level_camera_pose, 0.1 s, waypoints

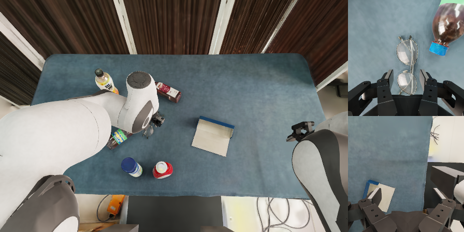R 344 559 113, 1 100 0, 2 0 -100, 85. L -99 802 315, 0 100 0, -85 0 52, 46. Camera 863, 0 92 39, 100 0 0
R586640278501600500502500400085 L475701329500600500415500552046

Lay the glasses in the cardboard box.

R586640278501600499501499400085 L475705329500600500414500552046
